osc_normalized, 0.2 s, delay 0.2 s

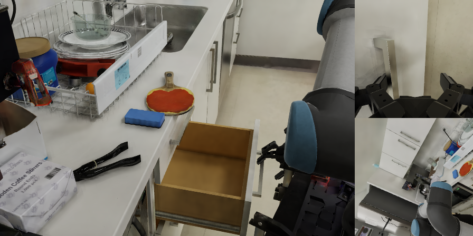R 326 -468 -305, 55 30 -78, -75 -22 -62, 85. Camera 111 563 556, 42 -73 -54, -87 -50 0

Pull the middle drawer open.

[-0.034, -0.010, -0.001, 0.000, 0.000, 0.000, -1.00]
